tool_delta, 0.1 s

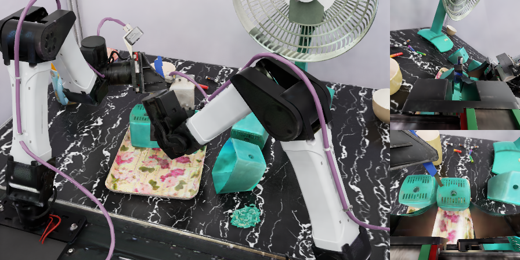R -29 642 841, 10 35 93, 99 0 -10, 82. L -61 567 923, 99 -2 10, 8 -46 -89, 11. Camera 714, 0 61 79, 100 0 0

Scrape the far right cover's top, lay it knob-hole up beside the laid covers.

R500500500500500500459 L514508494501501500489
